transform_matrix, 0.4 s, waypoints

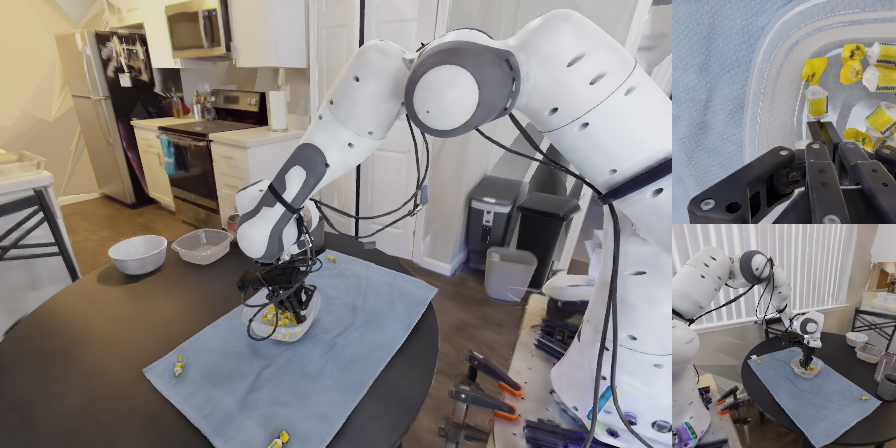R 582 80 23, -27 -10 -96, 90 32 -29, 6. Camera 128 581 568, 52 -75 -40, -82 -57 0
matrix: -0.339 0.902 -0.269 0.582 0.941 0.324 -0.098 0.080 -0.001 -0.287 -0.958 0.023; gripper: 0.006

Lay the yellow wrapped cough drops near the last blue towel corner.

matrix: -0.340 0.940 -0.003 0.595 0.940 0.340 0.000 0.065 0.001 -0.003 -1.000 0.136; gripper: 0.000
